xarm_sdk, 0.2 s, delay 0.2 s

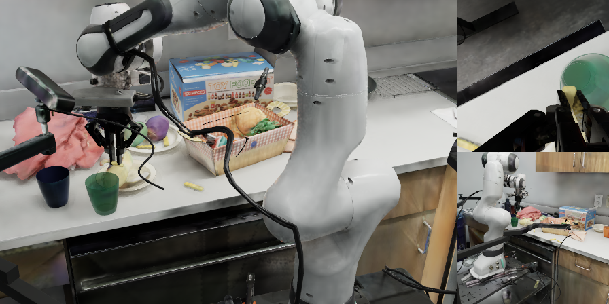R 446 330 338, -19 6 -98, 39 92 -2, 12. Camera -766 389 1016, 84 -23 -49, -26 -97 0
arm.set_servo_cartesian([445.6, 330.1, 338.5, -179.0, -11.3, 156.9])
arm.set_gripper_position(112)

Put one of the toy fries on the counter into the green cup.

arm.set_servo_cartesian([446.6, 361.0, 336.3, -179.3, -18.9, 159.9])
arm.set_gripper_position(0)
